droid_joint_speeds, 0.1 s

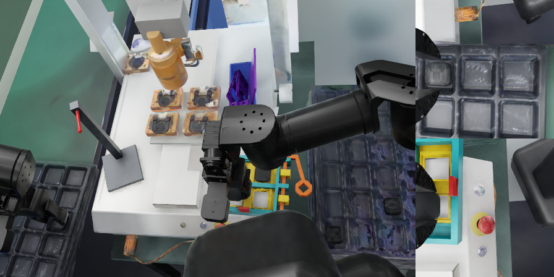R joints -85 -26 98 -109 10 18 84, 368 -4 50, -3 -3 -100, 41 91 -4, 37. L joints -97 58 -98 -80 -111 -84 22, 446 440 53, -1 0 -100, 40 91 0, 42. Camera -1 -9 967, 50 3 -86, -25 -95 -18

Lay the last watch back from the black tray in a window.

[0.06, 0.01, 0.06, -0.04, 0.09, 0.08, -0.07, 1.00, 0.10, 0.01, 0.03, 0.03, 0.08, 0.11, -0.13, 0.56]
